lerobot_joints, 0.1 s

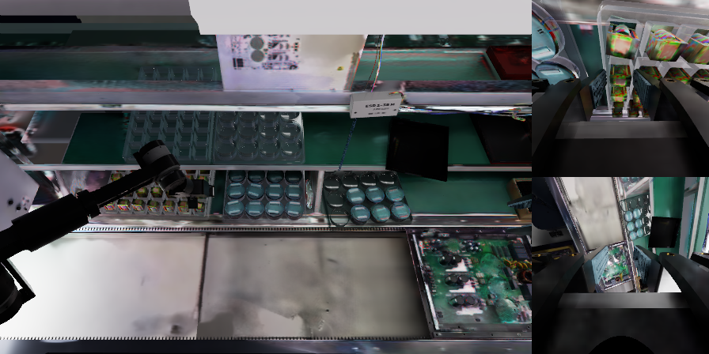R joints 52 -1 -109 103 122 -56, 303 -483 502, 30 1 -95, 93 -21 29, 37. L joints 18 80 -56 124 -63 -57, 593 152 62, 42 2 -91, -4 100 1, 39. Camera 58 -63 1016, 53 0 -85, 0 -100 0
{"right_j1.pos": 52.0, "right_j2.pos": -0.9, "right_j3.pos": -108.8, "right_j4.pos": 102.7, "right_j5.pos": 122.4, "right_j6.pos": -55.6, "right_grip.pos": 44, "left_j1.pos": 18.0, "left_j2.pos": 80.4, "left_j3.pos": -55.7, "left_j4.pos": 124.4, "left_j5.pos": -62.8, "left_j6.pos": -56.8, "left_grip.pos": 47}

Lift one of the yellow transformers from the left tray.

{"right_j1.pos": 52.0, "right_j2.pos": -0.9, "right_j3.pos": -108.8, "right_j4.pos": 102.7, "right_j5.pos": 122.4, "right_j6.pos": -55.6, "right_grip.pos": 46, "left_j1.pos": 18.4, "left_j2.pos": 81.0, "left_j3.pos": -54.5, "left_j4.pos": 124.6, "left_j5.pos": -62.2, "left_j6.pos": -56.5, "left_grip.pos": 49}
